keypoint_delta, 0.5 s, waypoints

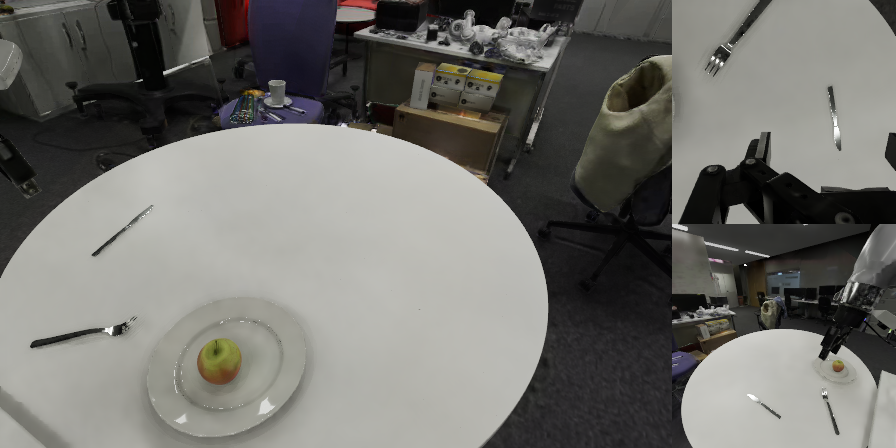R -459 310 477, -10 96 26, -82 -23 53, 88. Camera 610, 1 63 78, 100 -2 0

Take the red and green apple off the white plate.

R575504471504499474517512495
